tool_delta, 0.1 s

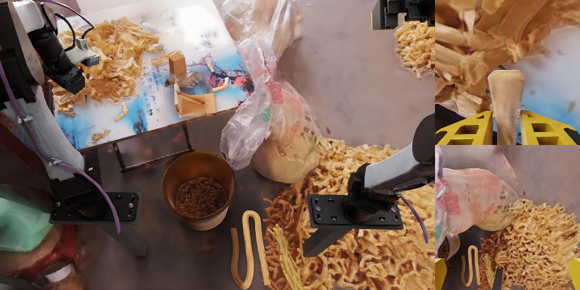R 366 400 516, 2 87 50, 100 -2 -1, 93. L -410 649 574, -1 100 2, 81 2 -59, 17. Camera 718, -1 86 51, 100 1 0

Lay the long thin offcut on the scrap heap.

L520485468496496518483
